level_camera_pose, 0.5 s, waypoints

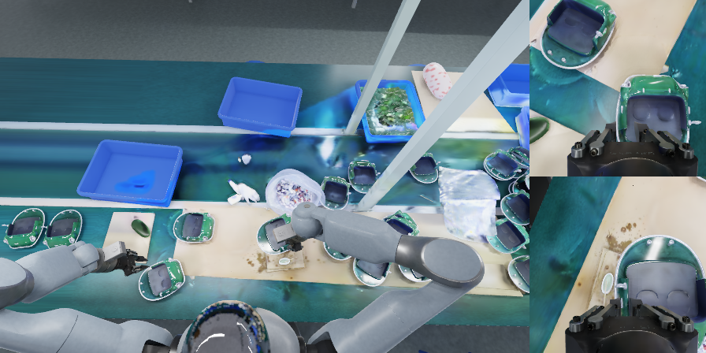R 100 1056 263, -11 99 0, -35 -3 94, 13. L -446 1119 207, 29 95 13, 42 0 -91, 25. Camera 1233, 1 88 47, 100 -1 0
R525764316489599500465497594013 L388780302529595513542500409025

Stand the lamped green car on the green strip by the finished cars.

R574758324503600504483497599000 L388780302529595513542500409026
